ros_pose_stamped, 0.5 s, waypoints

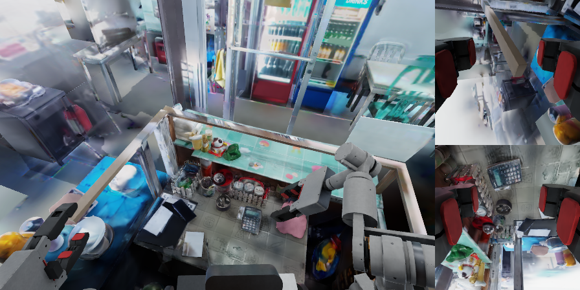R 427 -246 327, 24 35 -91, -87 50 -4, 106. L 255 515 539, 93 3 -36, -36 0 -93, 106. Camera -79 59 1241, 70 -2 -71, -2 -100 1
right_pose: {position: {x: 0.4265, y: -0.2462, z: 0.3267}, orientation: {x: -0.492, y: 0.843, z: 0.091, w: 0.196}}
right_gripper: {position: 0.1060}
left_pose: {position: {x: 0.2548, y: 0.5151, z: 0.5387}, orientation: {x: -0.590, y: 0.577, z: -0.391, w: 0.408}}
left_gripper: {position: 0.1060}

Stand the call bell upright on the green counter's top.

right_pose: {position: {x: 0.4626, y: -0.1798, z: 0.2886}, orientation: {x: -0.232, y: 0.920, z: 0.221, w: 0.226}}
left_pose: {position: {x: 0.2548, y: 0.5151, z: 0.5387}, orientation: {x: -0.590, y: 0.577, z: -0.390, w: 0.408}}
